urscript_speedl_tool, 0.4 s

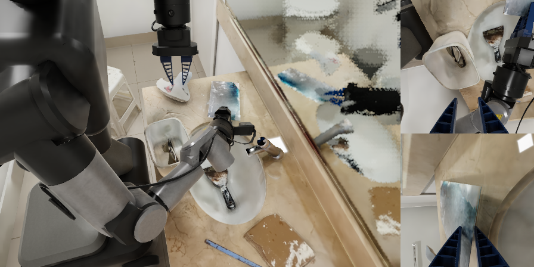R 101 692 552, 23 52 82, 4 84 -54, 16. L -61 462 500, 1 94 -34, 100 0 3, 27. Camera 740, 1 83 56, 100 -1 0

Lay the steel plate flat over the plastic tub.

speedl(in_tool([0.026, -0.169, -0.074, 0.66, 0.08, 0.19]), a=5) # right
rq_move(254) # right
speedl(in_tool([0.000, 0.000, 0.000, 0.00, 0.00, 0.00]), a=5) # left
rq_move(186) # left
